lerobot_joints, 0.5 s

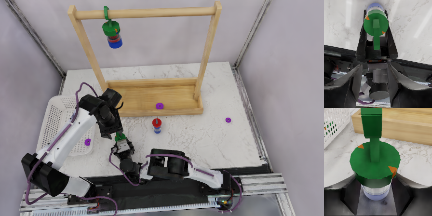R joints 78 142 69 75 63 -3, 248 165 41, 96 27 -1, 27 -96 0, 48. L joints -30 88 86 -80 -5 -45, 223 164 190, 14 2 -99, 27 -96 2, 40. Camera -105 -36 965, 50 -2 -87, -6 -100 -1
{"right_j1.pos": 77.9, "right_j2.pos": 141.6, "right_j3.pos": 69.3, "right_j4.pos": 74.8, "right_j5.pos": 62.5, "right_j6.pos": -3.4, "right_grip.pos": 56, "left_j1.pos": -30.3, "left_j2.pos": 88.3, "left_j3.pos": 85.5, "left_j4.pos": -80.2, "left_j5.pos": -5.0, "left_j6.pos": -45.4, "left_grip.pos": 46}

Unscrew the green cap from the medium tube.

{"right_j1.pos": 78.4, "right_j2.pos": 141.9, "right_j3.pos": 68.5, "right_j4.pos": 74.0, "right_j5.pos": 62.1, "right_j6.pos": -2.9, "right_grip.pos": 6, "left_j1.pos": -29.7, "left_j2.pos": 89.9, "left_j3.pos": 87.6, "left_j4.pos": -82.1, "left_j5.pos": -6.4, "left_j6.pos": -46.9, "left_grip.pos": 46}
